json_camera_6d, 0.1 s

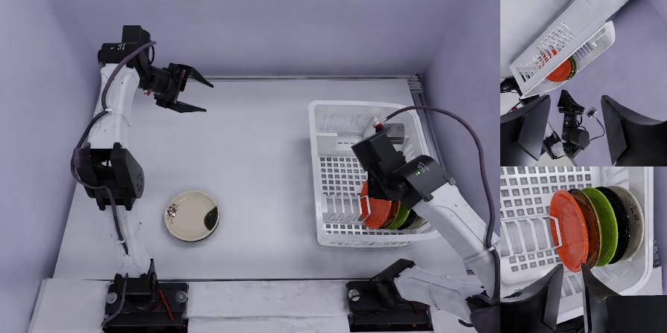R 316 46 837, 31 -13 94, 95 0 -31, 22. L -118 -175 888, 68 14 72, 31 -94 -12, 55. Camera 968, 0 -50 -87
{"right": {"position": [0.316, 0.046, 0.837], "rotation": [-0.038, -0.992, -0.122, 0.950, 0.002, -0.312], "gripper": 0.022}, "left": {"position": [-0.118, -0.175, 0.888], "rotation": [-0.662, -0.301, 0.687, 0.309, -0.944, -0.116], "gripper": 0.055}}

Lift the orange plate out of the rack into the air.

{"right": {"position": [0.330, 0.055, 0.849], "rotation": [-0.070, -0.992, -0.103, 0.930, -0.027, -0.366], "gripper": 0.022}, "left": {"position": [-0.118, -0.175, 0.888], "rotation": [-0.660, -0.301, 0.688, 0.310, -0.944, -0.116], "gripper": 0.055}}
